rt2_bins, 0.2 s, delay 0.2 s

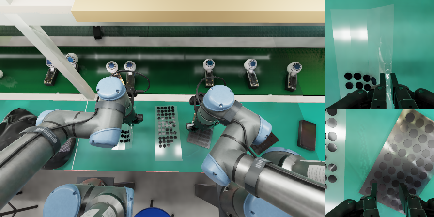R 286 -152 63, 0 0 -100, 19 -98 0, 32. L 309 156 69, 0 0 -100, 1 -100 0, 9. Camera 79 0 758, 41 2 -91, 2 -100 -1

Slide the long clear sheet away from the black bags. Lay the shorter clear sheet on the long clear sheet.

0 122 85 128 128 128 144 162 124 83 126 128 128 132 255
